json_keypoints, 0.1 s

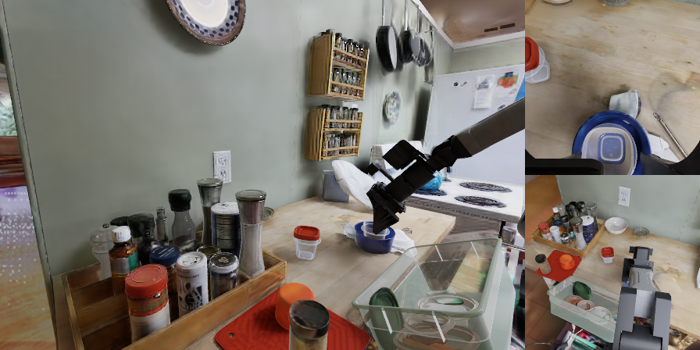R 317 89 67, 62 18 -76, 28 -96 0, 74. Camera 60 764 336, 74 -65 -19, -66 -75 1
{"arm": {"points": [242.5, 67.5, 158.8, 303.6, 134.2, 66.9, 329.9, 43.9, 67.0]}}

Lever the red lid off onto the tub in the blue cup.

{"arm": {"points": [241.7, 67.3, 173.4, 308.2, 135.2, 86.4, 334.4, 45.0, 86.8]}}
